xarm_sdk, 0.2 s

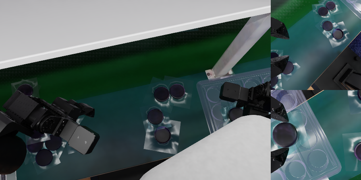R 230 -327 73, 0 1 -100, 87 -49 -1, 63. L 301 181 209, 0 -26 -97, -70 69 -19, 40. Camera 158 66 888, 29 -7 -95, -23 -97 0
right.set_servo_cartesian([229.7, -327.4, 73.1, -179.7, -0.6, 60.6])
right.set_gripper_position(578)
left.set_servo_cartesian([301.0, 180.9, 209.0, -169.0, -10.5, -136.3])
left.set_gripper_position(369)

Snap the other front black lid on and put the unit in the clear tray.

right.set_servo_cartesian([226.3, -335.5, 73.2, -180.1, -0.1, 59.8])
right.set_gripper_position(450)
left.set_servo_cartesian([301.0, 181.0, 209.2, -168.9, -10.5, -136.3])
left.set_gripper_position(355)
